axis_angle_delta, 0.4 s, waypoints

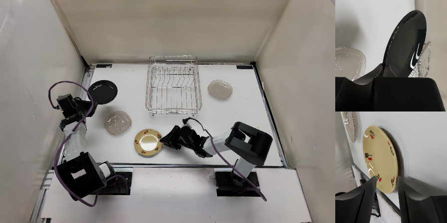R 188 45 41, 48 70 -53, -11 -55 -83, 32. L 337 393 181, 82 10 -56, 57 -26 78, 5. Camera -168 19 952, 51 1 -86, 0 -100 -1

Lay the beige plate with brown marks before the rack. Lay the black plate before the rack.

right position: 0.3 -2.8 4.1; rotation: -0.42 -0.16 -0.89 3.0; gripper: 4.0
left position: -2.8 -5.7 1.3; rotation: -0.20 0.36 -0.91 7.0; gripper: 0.0
